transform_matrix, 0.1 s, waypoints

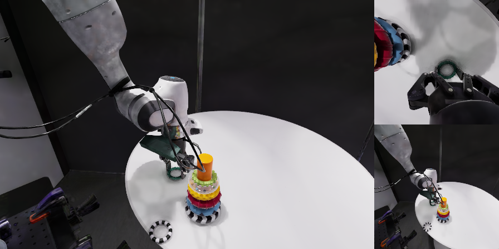R 535 -59 10, 0 0 -100, -21 98 0, 65. Camera 193 -486 503, 60 64 -48, 73 -68 0
matrix: -0.979 -0.206 -0.001 0.535 -0.206 0.979 0.003 -0.059 0.000 0.004 -1.000 0.010; gripper: 0.065

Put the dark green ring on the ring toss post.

matrix: -0.979 -0.204 -0.006 0.536 -0.204 0.979 0.006 -0.070 0.005 0.008 -1.000 0.058; gripper: 0.025
